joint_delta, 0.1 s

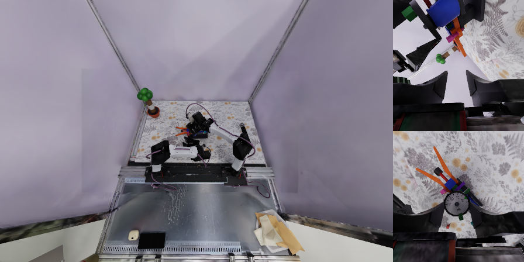R joints 45 101 83 -32 -3 -3, 315 19 148, 42 49 -76, 76 -65 0, 70. L joints -78 108 73 -73 -66 5, 209 86 151, 87 31 -39, -47 26 -84, 50. Camera -175 -4 972, 50 0 -87, 1 -100 0

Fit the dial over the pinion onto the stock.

R500503487514500501458 L500500500500500500501
